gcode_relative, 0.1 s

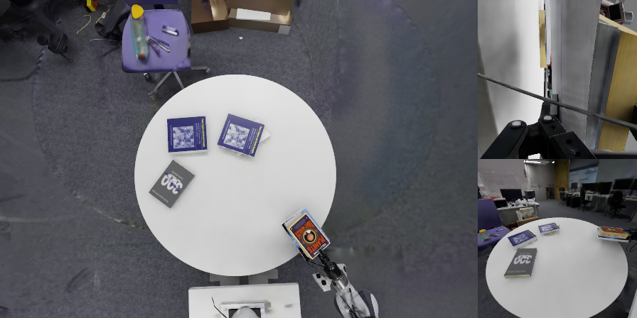R 367 -400 82, 86 52 3, -2 -2 100, 57. Camera 745 2 1168, 10 -1 -99, -4 -100 0

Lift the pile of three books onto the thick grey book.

G91 G1 X0.3 Y-0.3 Z0.1 A0.0 B0.0 C0.0 S17.8
